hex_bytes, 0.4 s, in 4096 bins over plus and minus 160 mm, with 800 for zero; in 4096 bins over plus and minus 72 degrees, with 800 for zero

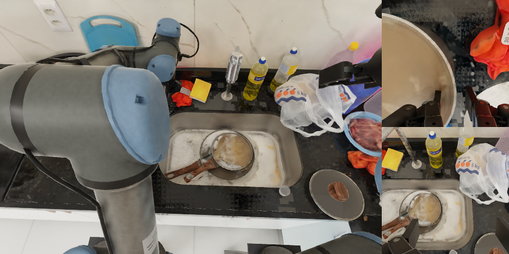R 312 343 294, 2 88 47, 100 -1 -3, 88. L -126 704 559, -17 98 -3, 97 16 -20, 30. Camera 786, -1 87 49, 100 2 0

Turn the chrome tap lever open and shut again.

8008008008008008000007B666945C800800800A9D
